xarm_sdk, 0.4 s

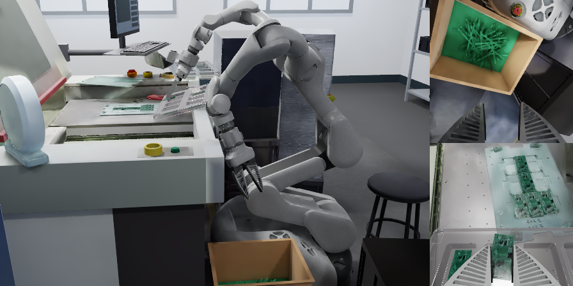R 518 -289 95, 47 -7 -88, -15 -99 0, 29. L 224 411 -96, -37 27 -89, -88 -41 23, 50. Camera 501 1786 599, -9 -93 -34, -100 10 0
right.set_servo_cartesian([518.1, -289.4, 94.6, 179.8, -28.6, -8.4])
right.set_gripper_position(207)
left.set_servo_cartesian([224.5, 410.7, -95.9, 165.3, 23.1, -70.7])
left.set_gripper_position(351)

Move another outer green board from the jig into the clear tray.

right.set_servo_cartesian([511.3, -283.4, 99.8, 180.2, -28.4, -9.1])
right.set_gripper_position(126)
left.set_servo_cartesian([224.4, 410.8, -95.8, 165.3, 23.2, -70.8])
left.set_gripper_position(352)
